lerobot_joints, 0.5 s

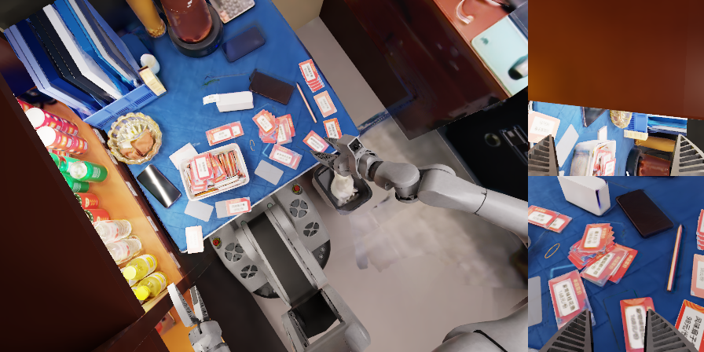R joints -150 -86 47 -122 100 -32 -22, 480 -331 110, 60 15 -78, 17 -98 -6, 55. L joints 154 -18 -14 -163 -98 21 25, 357 262 220, 92 0 -39, 39 2 92, 119. Camera 432 -63 1080, 8 -6 -100, -56 -83 0
{"right_j1.pos": -150.3, "right_j2.pos": -86.3, "right_j3.pos": 46.7, "right_j4.pos": -122.0, "right_j5.pos": 99.6, "right_j6.pos": -31.8, "right_j7.pos": -22.4, "right_grip.pos": 46, "left_j1.pos": 154.0, "left_j2.pos": -18.4, "left_j3.pos": -13.5, "left_j4.pos": -162.6, "left_j5.pos": -98.0, "left_j6.pos": 20.7, "left_j7.pos": 25.2, "left_grip.pos": 99}

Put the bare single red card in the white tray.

{"right_j1.pos": -87.6, "right_j2.pos": -83.5, "right_j3.pos": -11.4, "right_j4.pos": -114.5, "right_j5.pos": 91.2, "right_j6.pos": -47.8, "right_j7.pos": -15.3, "right_grip.pos": 47, "left_j1.pos": 154.0, "left_j2.pos": -18.4, "left_j3.pos": -13.5, "left_j4.pos": -162.6, "left_j5.pos": -98.0, "left_j6.pos": 20.7, "left_j7.pos": 25.2, "left_grip.pos": 99}
